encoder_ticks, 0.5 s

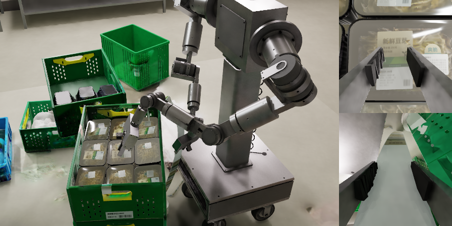R joints 124 -110 -144 -21 -6 83 -41, 224 -118 472, 20 -43 -88, 93 37 3, 47. L joints 42 96 -42 -55 -8 81 -43, 611 96 743, 43 -11 -90, -27 -96 -1, 32. Camera 869 1471 1905, -28 -77 -56, -94 34 0
3456,792,407,1814,1975,2993,1578,47,2528,3140,1566,1428,1955,2966,1563,32

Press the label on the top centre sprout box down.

3453,797,407,1797,1974,3003,1576,43,2528,3140,1566,1429,1955,2966,1563,31
